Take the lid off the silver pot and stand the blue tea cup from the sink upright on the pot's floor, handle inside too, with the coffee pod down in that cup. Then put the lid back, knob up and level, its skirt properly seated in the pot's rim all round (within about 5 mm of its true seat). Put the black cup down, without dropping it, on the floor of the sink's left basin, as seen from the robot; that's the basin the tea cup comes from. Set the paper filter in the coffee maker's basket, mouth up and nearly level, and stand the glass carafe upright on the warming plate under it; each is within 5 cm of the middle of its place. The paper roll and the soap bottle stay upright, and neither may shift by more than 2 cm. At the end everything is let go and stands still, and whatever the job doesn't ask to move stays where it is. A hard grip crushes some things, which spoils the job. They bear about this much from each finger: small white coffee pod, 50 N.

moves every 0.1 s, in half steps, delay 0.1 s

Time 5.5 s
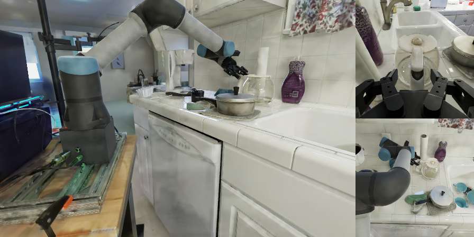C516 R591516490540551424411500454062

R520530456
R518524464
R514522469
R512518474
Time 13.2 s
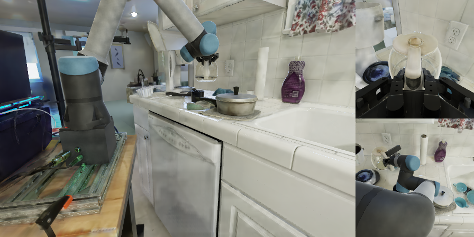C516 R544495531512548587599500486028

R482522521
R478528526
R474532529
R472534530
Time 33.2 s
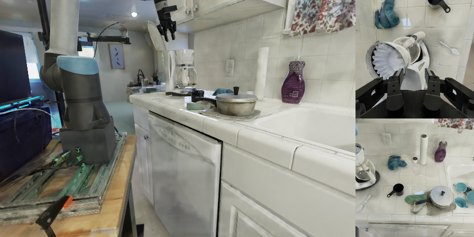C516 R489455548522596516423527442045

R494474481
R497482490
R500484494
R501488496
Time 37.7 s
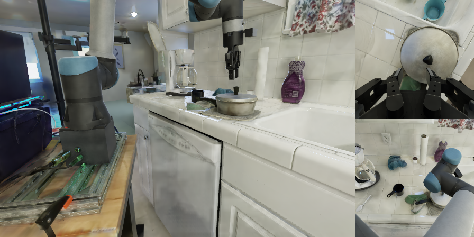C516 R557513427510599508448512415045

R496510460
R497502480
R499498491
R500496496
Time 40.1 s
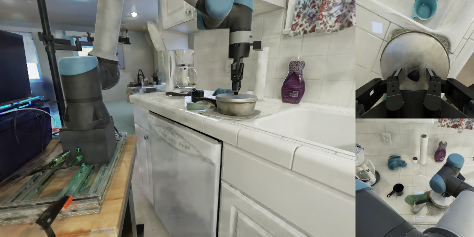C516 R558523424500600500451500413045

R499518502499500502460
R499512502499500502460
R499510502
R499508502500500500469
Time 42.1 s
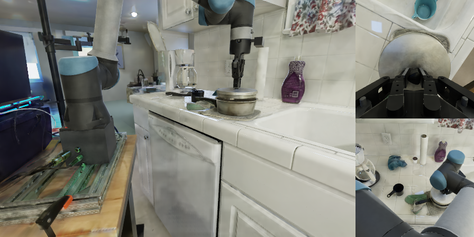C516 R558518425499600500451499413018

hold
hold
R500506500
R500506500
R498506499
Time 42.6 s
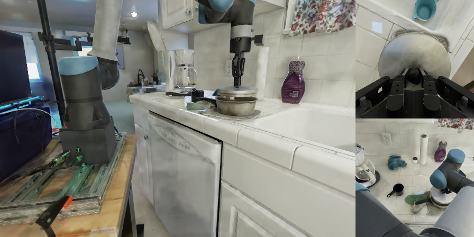C516 R559517425499600500451500413018

R498506499
R498504499
R498504499
hold
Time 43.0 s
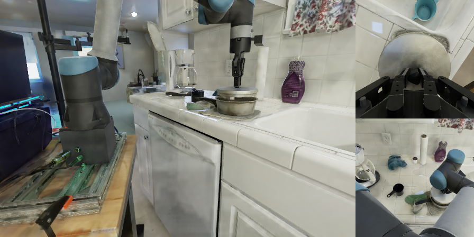C516 R558518425499600500451500413018

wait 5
R512498507
R544496525500506500490
R589494554501512498490
R634494593501520498490
R666498628501526498490
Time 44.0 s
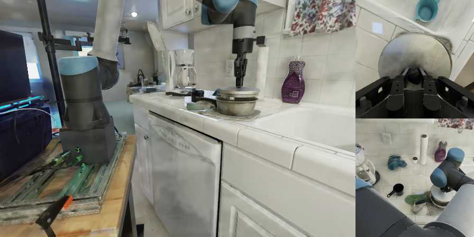C516 R565518428499600500449500414018

R681504657500528500490
R673512671500528500490
R650518665500526500490
R614518636500520500490
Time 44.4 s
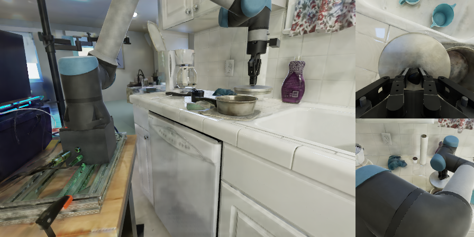C516 R586519446499600500439500421018

R573514596500514500490
R542508558500508500490
R522504534
R511500517
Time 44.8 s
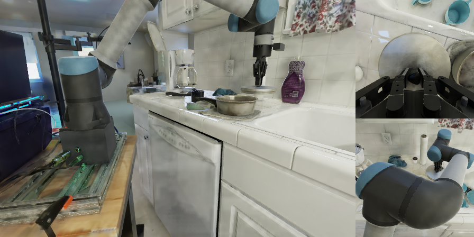C516 R594521457499600500435499424018

R505498510
R502498505
R500498504
hold
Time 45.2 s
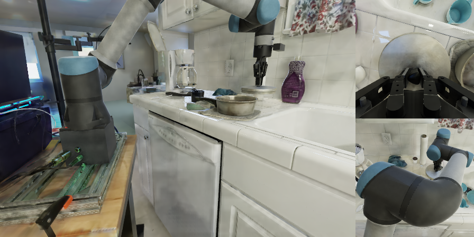C516 R595520458499600500435499424018

hold
R500512500
R500524500
R501536498
R498544499
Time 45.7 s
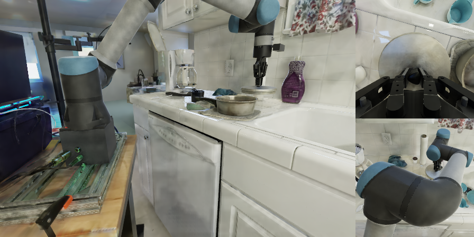C516 R595522458499600500435500424018

R498546499
R498548499
R498548499
R499550497
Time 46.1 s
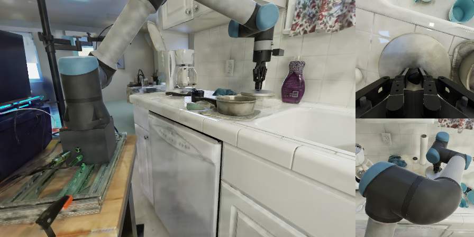C516 R595528458499600500435500424018

R499552497
R499548497
R499546497
R499546497
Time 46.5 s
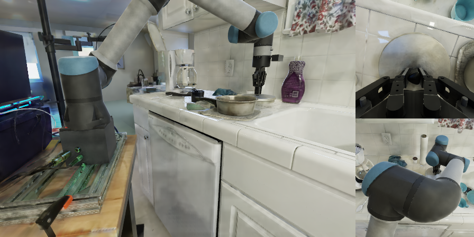C516 R595533458499600500435500424018

R499540497
R499534497
R499526497500500500522
R499516497500500500522
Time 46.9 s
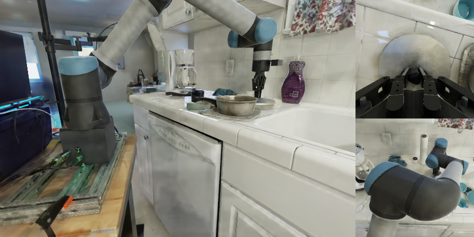C516 R595537458499600500435500424018

R499510497500500500522
R497508497500500500522
R496506499500500500514
R496506499
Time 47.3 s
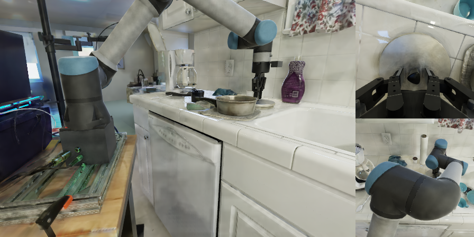C516 R595538458499600500435500424040

R499504497
hold
hold
hold
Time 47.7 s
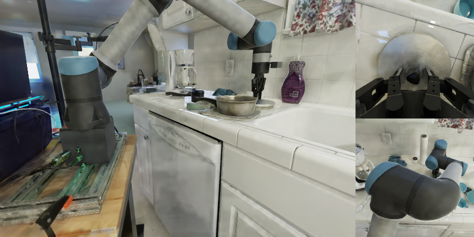C516 R595538458499600500435500424040

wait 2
R501474496
R503448497
R513420481
R525394467
R538382448501500498494
R545376436501500498494
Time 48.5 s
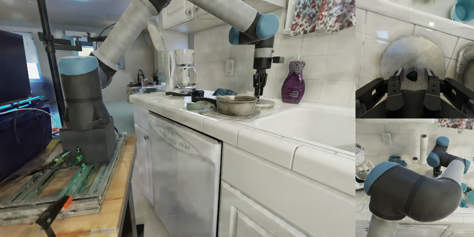C516 R597530455499600500435499424040

R537402447501500498494
R527428463
R517454478
R508470490
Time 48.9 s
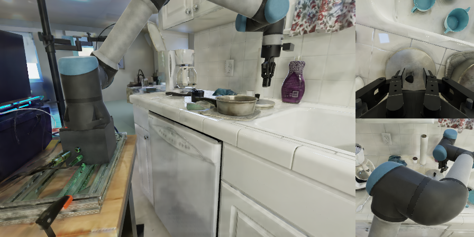C516 R601520449499600500435499424034

R506478496
R503482499
R503486499
R502490501
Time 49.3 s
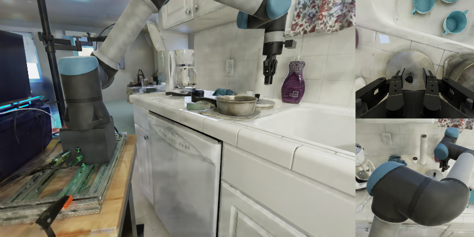C516 R601518448499600500435500424034

R500496500
hold
hold
hold
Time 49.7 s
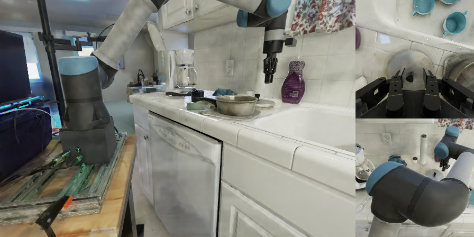C516 R601517448500600500435500424034

R500504500
R500504500
R500504500
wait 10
R511512489500508500500
R537542458501524498500
R571584413502548494500
R605632360503574491500
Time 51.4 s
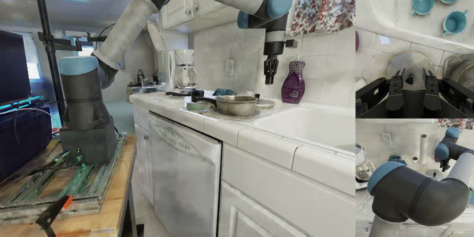C516 R605522444500600501428500430034

R625672314505596487500
R602644341504580489500
R598660321504588489500
R588662315504588489500
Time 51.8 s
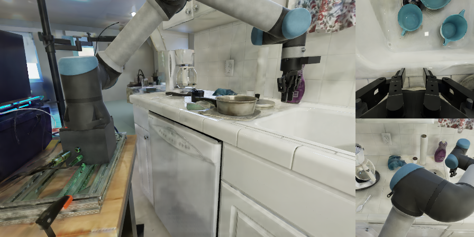C516 R618542424505600501408505460034

R567626354503570491500
R557622359505566491500
R540596387505552491500
R527566421504536495500
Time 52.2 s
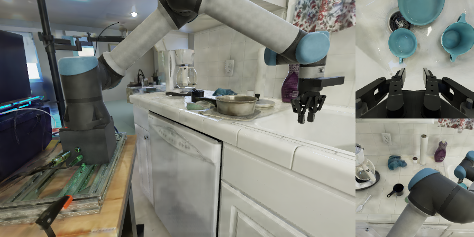C516 R625556408508600501401508485034

R517540449501524496500
R510520472501512498500
R507508486501506498500
R505502493
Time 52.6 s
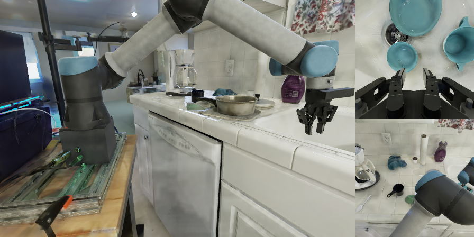C516 R626561402509600501401509494034

R506498496
R505496498
R503496499
hold
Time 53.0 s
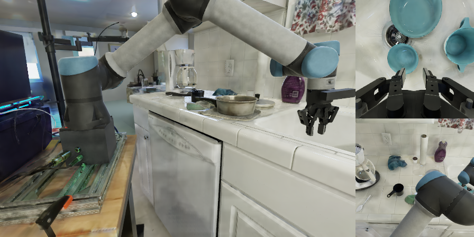C516 R627561401510599501401510495034

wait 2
R500536500
R500602500
R498636499
R498622499
R496590499
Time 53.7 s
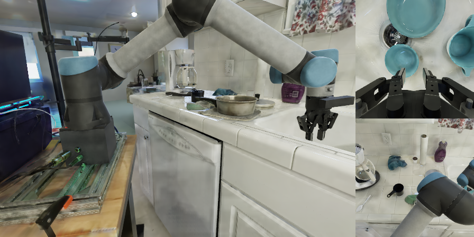C516 R627573401510599501401510495034

R498552499
R498528499
R498514499
R498508499
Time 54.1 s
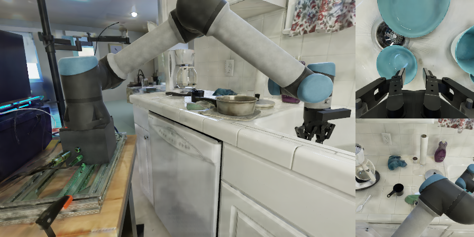C516 R627578401510599501401510495034

R500504500
hold
hold
hold
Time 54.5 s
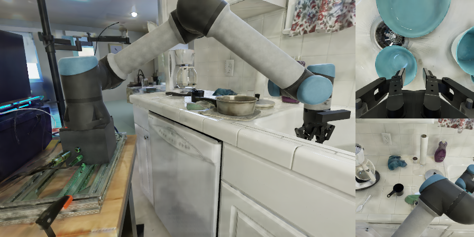C516 R627578401510599501401510495034

hold
R499510502
R497522501
R497534501
R500542500
R500542500
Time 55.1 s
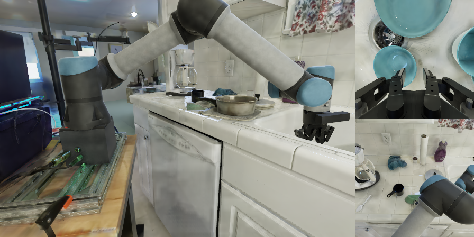C516 R627582401510599501401510495034

R500544500
R500546500
R500536500
R500530500
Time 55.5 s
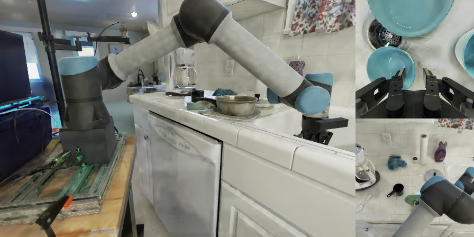C516 R626586401510600501401510495034

R500524500
R502516501500500500466
R502510501500500500466
R502506501500500500466
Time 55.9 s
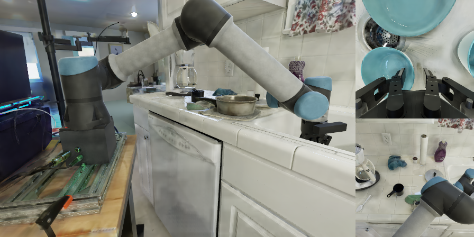C516 R627589401510600501401510495027

hold
R500502500498500499480
R500500500500500500493
R498498499500500500494
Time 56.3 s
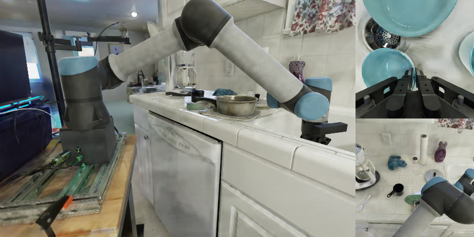C516 R627589401510599501401510495006

R498498499500500500494
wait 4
R496464500
R496428500
R496384500
R497350501
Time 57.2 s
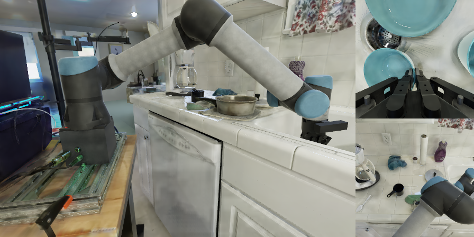C516 R627583401510599501401510495004

R493326502501498498500
R495358502
R490352503499496497496
R478348507500488496496
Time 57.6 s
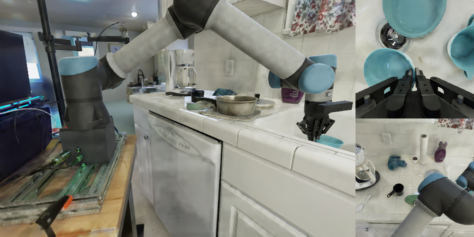C516 R626567401510599501401510494004

R469334510500482494496
R451324516502470490496
R458360514503474493496
R449360517504468489496
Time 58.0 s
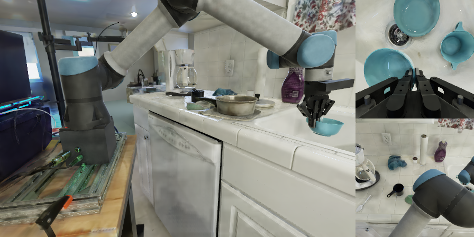C516 R622547403513599503402513484004

R439360520504462489496
R427348524504456484496
R417338527504450482496
R434372522503460486496
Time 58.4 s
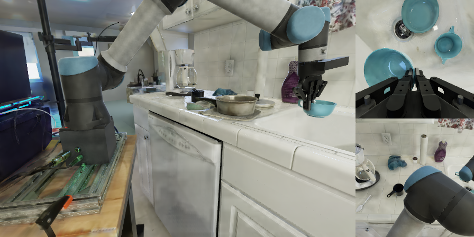C516 R614531406517598508407519468004

R431368524503460486496
R449404515502472490496
R464432510501480492496
R478458507502488494496
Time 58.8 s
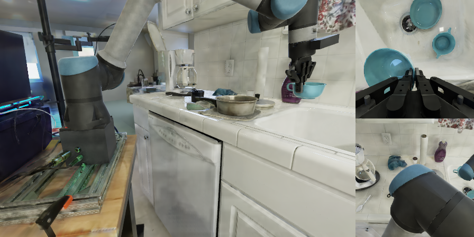C516 R608520408520597511413523457004

R488476504501494496496
R493484502
R496488500
R498490499
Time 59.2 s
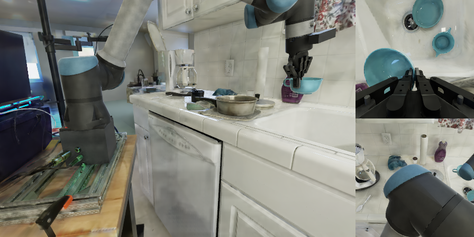C516 R607517408521597512414524455004

R498494499
hold
hold
hold
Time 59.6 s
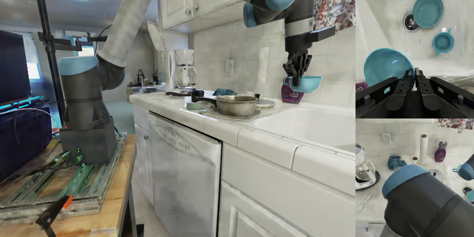C516 R606516408522597512414525455004

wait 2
R497502501499498502496
R485500501497490501496
R468500501497480503496
R445496503495466502496
R424496504495454502496
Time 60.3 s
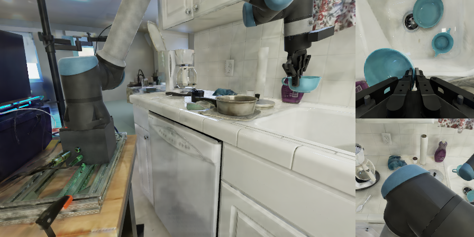C516 R603516408520597512418523449004

R402494506492442504496
R384494508492432504496
R370496511495424502496
R360498514495420502496
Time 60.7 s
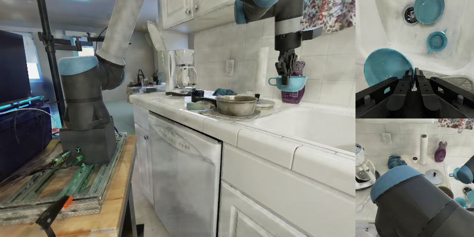C516 R593516409516598514431521431004

R355500517497418501496
R355502517497418501496
R359504518499422502496
R368506517500426500496
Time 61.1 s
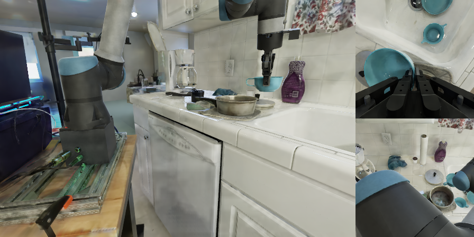C516 R576515410511598517458520411004

R382506518500436500496
R403506515501446498496
R427506511500460500496
R452504508502474501496
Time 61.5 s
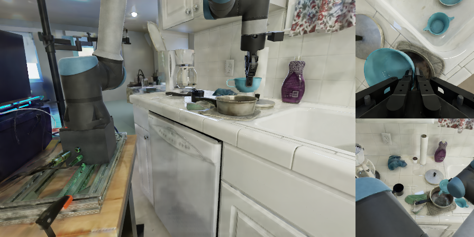C516 R562516412506598519482520404004

R473502505502486501496
R484502503502492501496
R492500504
R495500502
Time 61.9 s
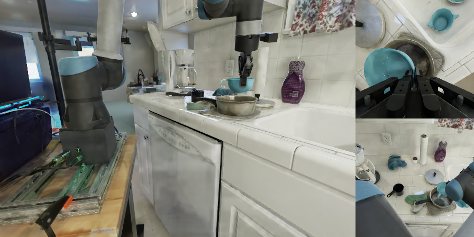C516 R559516413505598519488520403004

hold
hold
hold
R498512499
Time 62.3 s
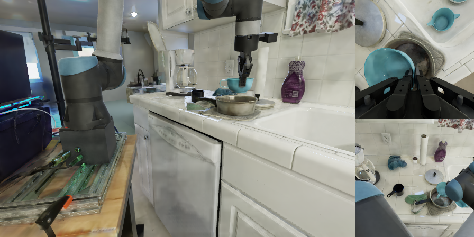C516 R559516413505598520488520403004

R500524500
R500536500
R500546500
R500550500
R500542500
